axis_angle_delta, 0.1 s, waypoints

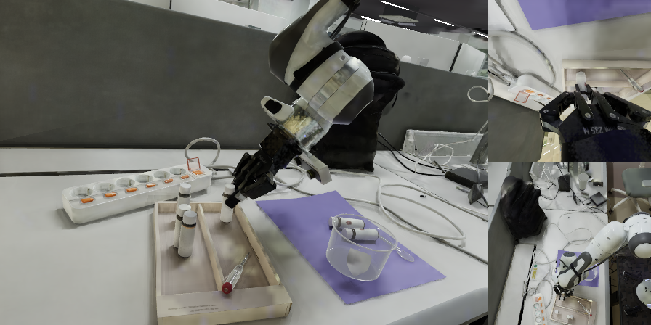R 549 61 62, 10 57 -82, -98 18 1, 23. Camera 78 330 350, 80 -48 -36, -45 -88 18

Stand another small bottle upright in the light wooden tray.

position: 1.0 0.1 -0.4; rotation: 0.83 -0.55 0.06 1.8; gripper: 0.0
